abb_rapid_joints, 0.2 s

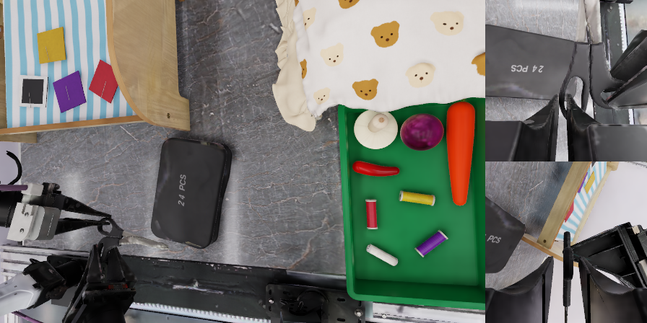R joints 88 73 54 -18 33 -75, 132 37 236, 56 66 -50, 23 45 86, 29. L joints -34 85 80 -61 48 42, 195 42 230, -20 -77 -61, -97 5 24, 7. Camera 301 -349 675, -1 29 -96, 1 -96 -29
T_ROB_R: MoveAbsJ [87.6,72.8,54.1,-17.7,33.3,-75.5], vmax, fine, tool0;
T_ROB_R: g_MoveTo 29.5;
T_ROB_L: MoveAbsJ [-34.2,85.5,79.9,-60.9,47.7,41.8], vmax, fine, tool0;
T_ROB_L: g_MoveTo 7.4;

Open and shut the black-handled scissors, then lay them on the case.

T_ROB_R: MoveAbsJ [87.2,73.3,54.1,-17.1,31.9,-75.7], vmax, fine, tool0;
T_ROB_R: g_MoveTo 28.6;
T_ROB_L: MoveAbsJ [-34.2,85.4,79.9,-60.9,47.7,41.8], vmax, fine, tool0;
T_ROB_L: g_MoveTo 0.0;
